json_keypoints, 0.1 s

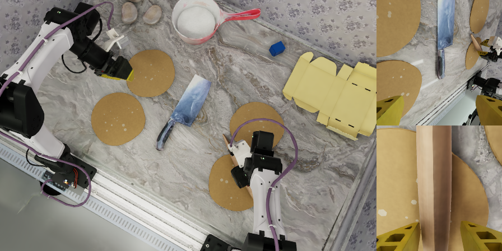R 251 -222 29, -1 2 -100, 83 -56 -2, 38. L 311 237 162, 2 -72 -70, 3 -70 72, 70. Camera 104 -94 1062, 18 10 -98, 48 -88 0
{"right": {"points": [251.6, -223.8, 149.2, 226.5, -205.5, 29.7, 274.7, -237.9, 28.8]}, "left": {"points": [308.7, 323.4, 245.4, 312.1, 206.0, 194.1, 309.4, 268.8, 129.5]}}

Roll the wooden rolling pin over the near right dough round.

{"right": {"points": [262.8, -230.5, 143.3, 237.9, -215.0, 23.4, 286.1, -246.8, 23.2]}, "left": {"points": [308.7, 323.4, 245.4, 312.0, 205.9, 194.2, 309.1, 268.8, 129.4]}}
